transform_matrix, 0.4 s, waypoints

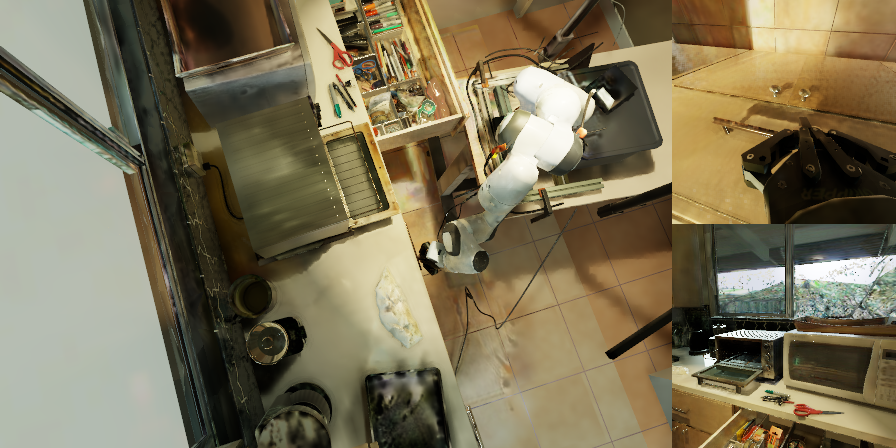R 449 393 85, 36 -20 -91, -11 96 -26, 1. Camera 796 507 1773, -3 -18 -98, -98 19 0
matrix: -0.925 -0.114 0.362 0.449 -0.197 0.960 -0.200 0.393 -0.324 -0.256 -0.911 0.085; gripper: 0.001

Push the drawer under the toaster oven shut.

matrix: -0.921 -0.113 0.372 0.446 -0.200 0.959 -0.203 0.394 -0.334 -0.261 -0.906 0.092; gripper: 0.000
